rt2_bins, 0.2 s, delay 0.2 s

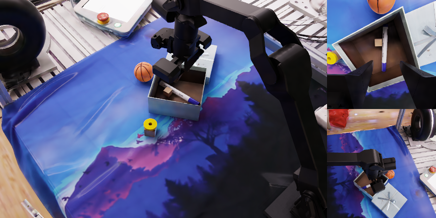R 456 -23 97, 3 0 -100, 21 -98 1, 51. Camera 46 397 711, 45 -40 -80, -64 -76 1

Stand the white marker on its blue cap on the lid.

0 128 128 120 128 129 128 159
